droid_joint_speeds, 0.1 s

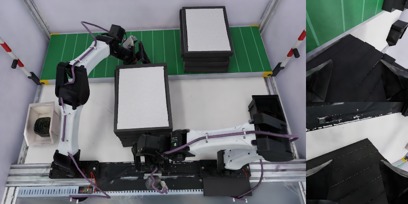R joints 85 77 45 -29 -3 -99, 52 16 96, -2 49 -87, -9 87 49, 82. L joints -19 135 115 -46 42 -33, 436 18 104, 6 -74 -67, 7 -67 74, 83. Camera -177 -51 953, 46 3 -89, 0 -100 -4

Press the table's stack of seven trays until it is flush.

[-0.23, 0.01, 0.06, -0.02, -0.07, -0.19, 0.00, -0.03, -0.31, -0.53, 0.23, 0.00, -0.09, 0.01]
